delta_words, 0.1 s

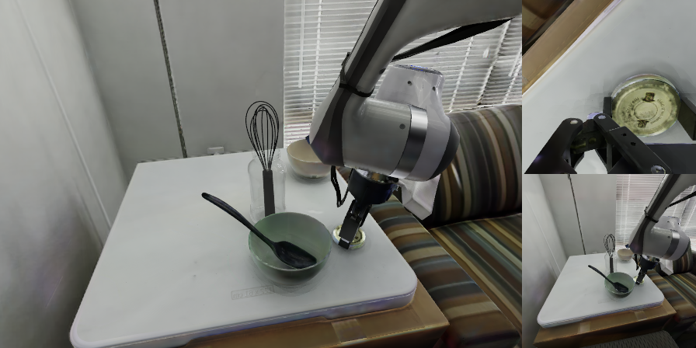R 169 436 472, -15 99 9, -54 0 -84, 64. Camera 448, -2 51 86, 100 4 0

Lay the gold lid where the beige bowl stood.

R up 16 tipaway 0 close 40
